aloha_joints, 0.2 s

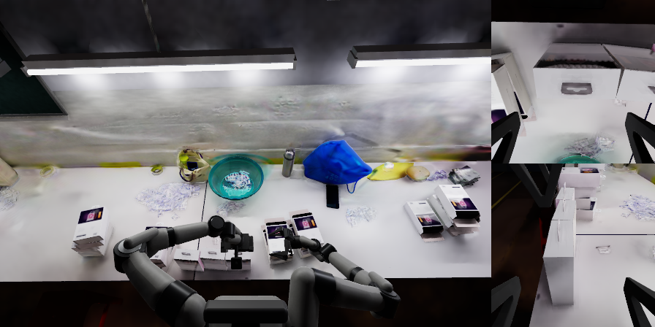R joints -13 74 -43 -110 40 -28 -56, 337 -106 218, 0 97 -22, 100 -1 -1, 89. L joints -75 50 -84 -121 -28 -22 -68, 302 44 254, 0 -1 -100, -2 100 -1, 89. Camera -90 -18 1289, 65 2 -76, 0 -100 -3
[-1.314, 0.870, -1.474, -2.118, -0.496, -0.381, -1.186, 0.99, -0.223, 1.289, -0.758, -1.925, 0.699, -0.486, -0.974, 0.98]

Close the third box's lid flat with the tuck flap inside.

[-1.318, 0.873, -1.472, -2.124, -0.487, -0.396, -1.195, 1.00, -0.221, 1.282, -0.758, -1.924, 0.700, -0.486, -0.980, 1.00]
